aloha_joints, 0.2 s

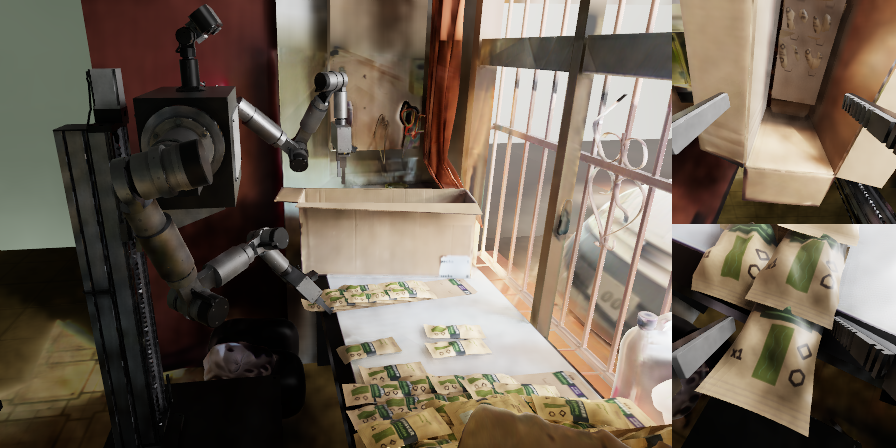R joints 102 -112 -138 -72 -22 62 28, 292 90 16, 55 27 -79, 44 -90 0, 77. L joints -138 -71 112 -114 -55 142 -50, 397 405 312, 1 -1 -100, -1 -100 1, 92. Camera 167 -1147 717, 13 93 -34, 99 -14 0
[-2.404, -1.239, 1.963, -1.981, -0.954, 2.484, -0.880, 1.00, 1.788, -1.950, -2.401, -1.258, -0.378, 1.085, 0.486, 0.84]

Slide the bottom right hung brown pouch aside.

[-2.404, -1.239, 1.963, -1.981, -0.954, 2.484, -0.880, 1.00, 1.787, -1.955, -2.398, -1.279, -0.379, 1.109, 0.474, 0.84]
